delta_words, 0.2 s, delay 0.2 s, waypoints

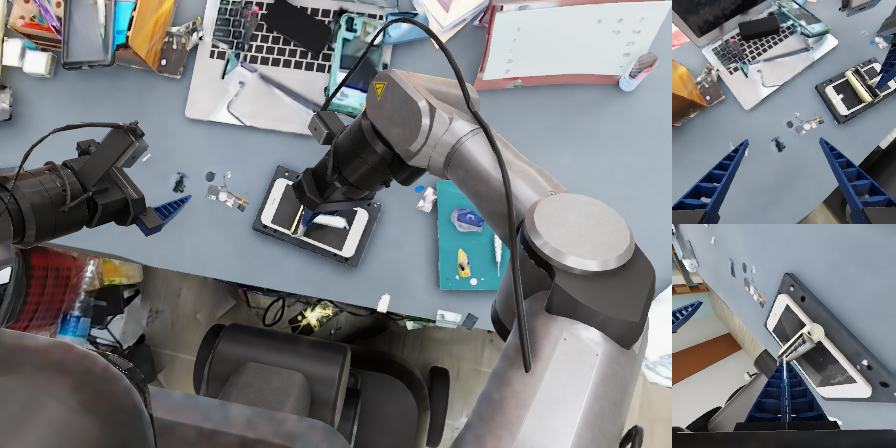R -144 806 101, -60 72 -36, 72 68 16, 2. L -358 765 169, 43 81 39, 67 0 -74, 100. Camera 863, -13 98 12, 99 13 0

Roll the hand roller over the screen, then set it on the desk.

R left 7 down 4 away 1 tipright 1 close 2 L right 0 tipaway 0 open 1
